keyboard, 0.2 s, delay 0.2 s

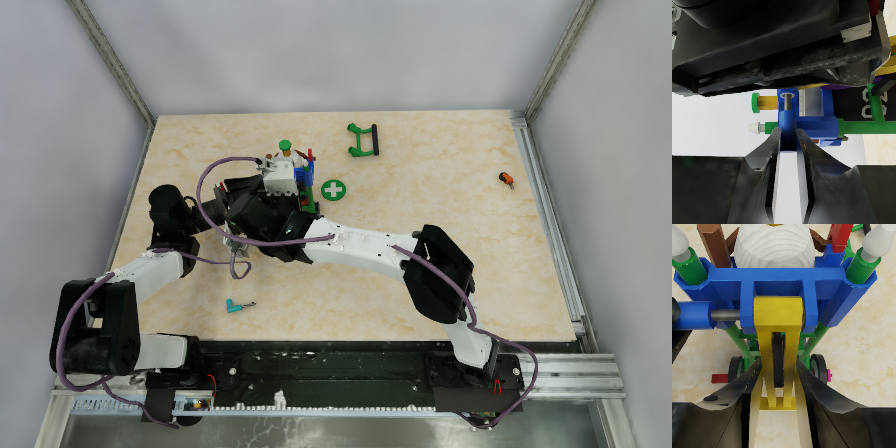R -133 759 492, 3 37 93, 100 -2 -2, 24. L -191 711 504, 93 0 37, -1 100 2, 13. Camera 946, -3 87 49, 100 4 0

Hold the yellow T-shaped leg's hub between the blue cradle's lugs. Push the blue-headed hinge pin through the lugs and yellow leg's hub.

R> a2 s1 q1 j1 x13 L> d1 x13
